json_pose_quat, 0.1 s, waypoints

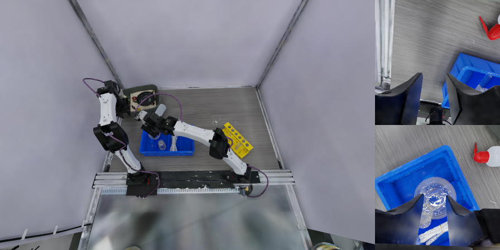R 257 242 174, 39 64 -67, 88 -46 7, 35. L 363 418 188, 25 8 -96, 29 -96 -1, 37. Camera -165 6 966, 50 2 -87, -1 -100 -3
{"right": {"position": [0.257, 0.242, 0.174], "rotation": [0.184, -0.775, -0.483, -0.364], "gripper": 0.035}, "left": {"position": [0.363, 0.418, 0.188], "rotation": [0.024, -0.980, -0.147, -0.132], "gripper": 0.037}}

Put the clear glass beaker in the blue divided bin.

{"right": {"position": [0.239, 0.259, 0.185], "rotation": [0.215, -0.764, -0.494, -0.354], "gripper": 0.000}, "left": {"position": [0.363, 0.418, 0.187], "rotation": [0.024, -0.980, -0.149, -0.130]}}
